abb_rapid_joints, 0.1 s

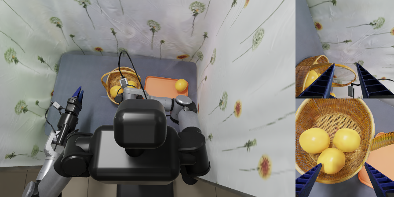R joints -59 -12 63 -98 -23 94 -28, 368 67 110, 48 11 -87, 35 -93 8, 99. L joints 42 43 7 -128 16 -12 -20, 339 327 254, 98 -17 -10, 9 -8 99, 50. Camera -37 -48 1289, 30 0 -95, 0 -100 0
T_ROB_R: MoveAbsJ [-58.9,-12.3,62.7,-98.4,-23.2,93.7,-28.4], vmax, fine, tool0;
T_ROB_R: g_MoveTo 99.0;
T_ROB_L: MoveAbsJ [42.1,42.7,6.6,-127.5,16.1,-11.7,-19.5], vmax, fine, tool0;
T_ROB_L: g_MoveTo 49.8;

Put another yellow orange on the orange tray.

T_ROB_R: MoveAbsJ [-59.0,-12.3,62.6,-97.9,-23.6,93.5,-28.5], vmax, fine, tool0;
T_ROB_R: g_MoveTo 99.3;
